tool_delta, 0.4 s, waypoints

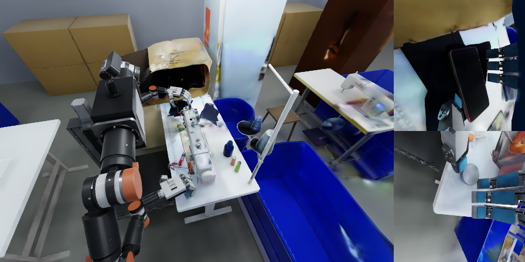R -95 1006 419, 14 99 -8, -99 15 6, 25, tips -99 -63 138, -103 -116 138, -63 -111 121, -38 -127 117. L -158 996 1218, 5 100 -1, 94 -5 35, 88, tips -102 51 143, -126 157 144, -96 171 143, -66 183 139. Camera 1038, 0 74 67, 100 0 0

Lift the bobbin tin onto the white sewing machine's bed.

R372553456508491487499t500500500i500500500m500500500r500500500 L500500500500500500502t500500500i500500500m500500500r500500500
